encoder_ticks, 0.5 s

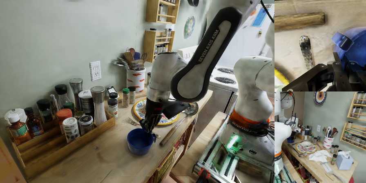R joints 56 1 -7 -158 24 167 24, 276 308 39, 0 16 -99, -2 99 16, 7. Camera 19 661 460, 62 -64 -45, -70 -71 5
2682,2060,1974,246,2323,3946,2318,7

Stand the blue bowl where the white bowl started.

2684,2044,1974,310,2223,3870,2424,0
